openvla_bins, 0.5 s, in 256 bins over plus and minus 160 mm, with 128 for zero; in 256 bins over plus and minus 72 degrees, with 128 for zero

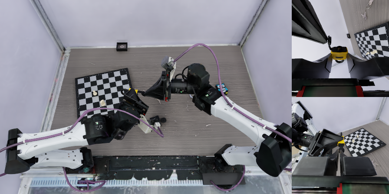R 7 -18 759, -99 -4 13, 12 -68 72, 5. L -57 -5 782, 37 -55 75, -33 68 66, 44. Camera 953, -3 -49 -87

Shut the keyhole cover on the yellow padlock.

124 136 139 131 114 143 14 127 129 130 128 127 129 0
